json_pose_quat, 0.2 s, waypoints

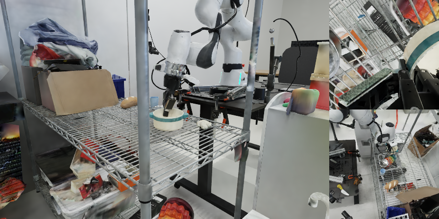R 685 134 44, 16 -10 -98, 47 88 -2, 5. Camera 1252 810 293, -62 -74 -25, -77 64 0
{"arm": {"position": [0.685, 0.134, 0.044], "rotation": [0.090, 0.242, 0.966, -0.032], "gripper": 0.005}}

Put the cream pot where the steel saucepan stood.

{"arm": {"position": [0.693, 0.137, 0.041], "rotation": [0.099, 0.254, 0.962, -0.024], "gripper": 0.000}}
